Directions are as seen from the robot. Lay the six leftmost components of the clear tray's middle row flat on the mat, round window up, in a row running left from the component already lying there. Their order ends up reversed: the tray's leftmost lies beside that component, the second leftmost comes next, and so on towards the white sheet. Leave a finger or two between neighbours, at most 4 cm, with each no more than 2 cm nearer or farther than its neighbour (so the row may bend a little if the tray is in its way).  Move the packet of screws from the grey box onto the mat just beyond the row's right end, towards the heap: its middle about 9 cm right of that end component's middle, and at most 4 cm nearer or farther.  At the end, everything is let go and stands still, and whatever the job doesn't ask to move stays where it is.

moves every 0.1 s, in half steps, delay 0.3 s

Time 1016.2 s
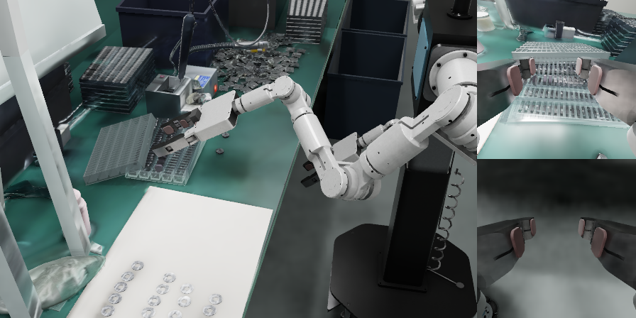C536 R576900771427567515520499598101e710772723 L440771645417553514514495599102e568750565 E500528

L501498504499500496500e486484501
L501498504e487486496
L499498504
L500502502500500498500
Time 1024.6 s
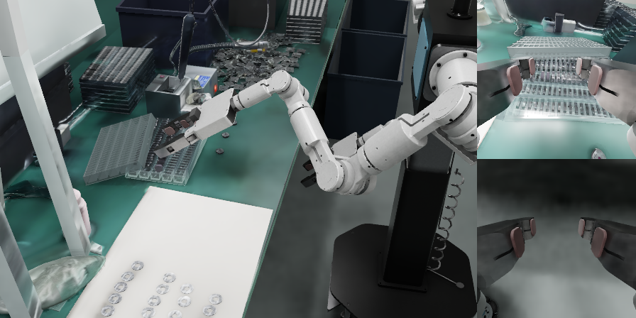C536 R576900771427567515520499598101e710772723 L441773647419557514514496599101e566746566 E500528

hold
hold
hold
hold
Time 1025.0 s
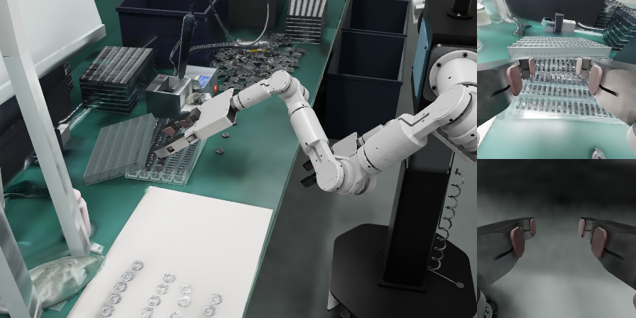C536 R576900771427567515520499598101e710772723 L441773647419557514514496599101e566746566 E500528

L500502498
L500504498
L500506498
L500506500
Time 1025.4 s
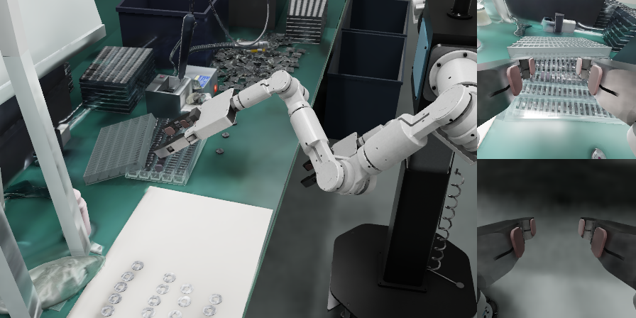C536 R576900771427567515520499598101e710772723 L441773647419557514514496599101e566746566 E500528

L500506500
L500506498
L500506500
L500504500
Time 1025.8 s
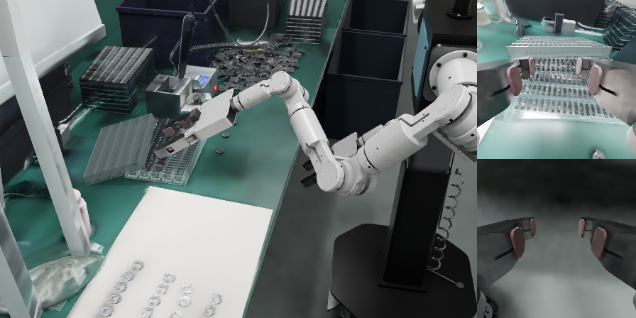C536 R576900771427567515520499598101e710772723 L441774647419557514514496599100e566747566 E500528

L502504500
L500504500
L500506500
L500504500
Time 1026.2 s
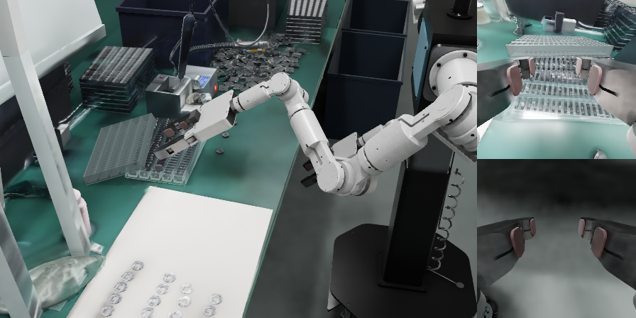C536 R576900771427567515520499598101e710772723 L441774647419557514514496599100e566747566 E500528

L500504498
L500506500
L500504500
hold
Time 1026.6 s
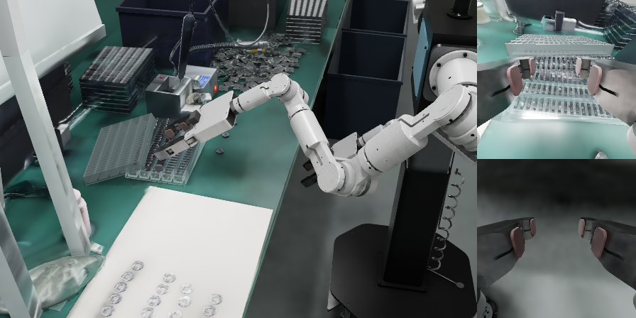C536 R576900771427567515520499598101e710772723 L441775647419556514514496599101e566747565 E500528

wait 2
L500502498
L498502498
hold
L498502498
L498502500
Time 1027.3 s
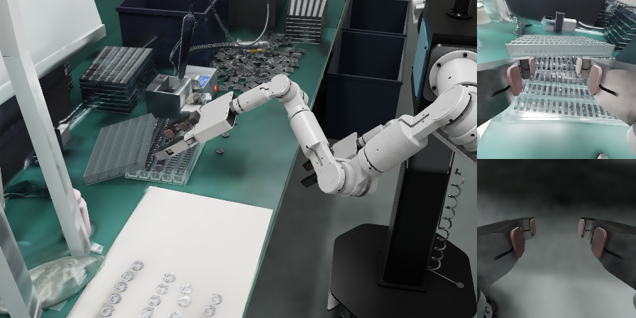C536 R576900771427567515520499598101e710772723 L440775647418556514514496599101e566748565 E500528

L496500501
hold
L498502500
L498502500
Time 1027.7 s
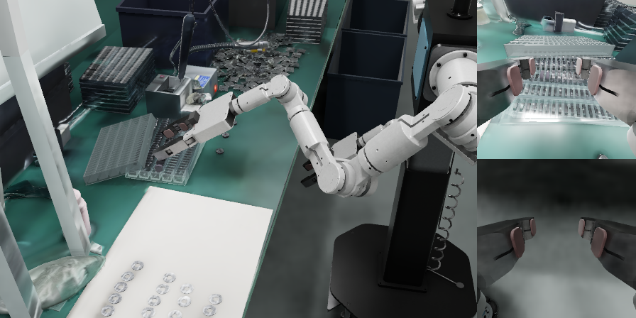C536 R576900771427567515520499598101e710772723 L440775647418556514514496599101e566748565 E500528

L496502501
L496502501
L498502500
hold
